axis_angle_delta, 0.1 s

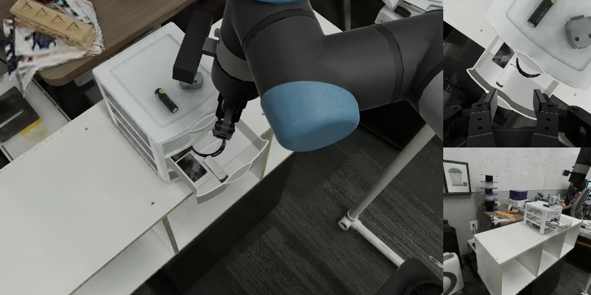R 560 -85 228, 12 8 -99, 58 -82 0, 40. Camera 316 141 785, 34 -30 -89, -65 -76 1

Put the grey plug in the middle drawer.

position: 6.4 -1.6 1.2; rotation: 0.01 0.06 1.00 8.5; gripper: 4.0
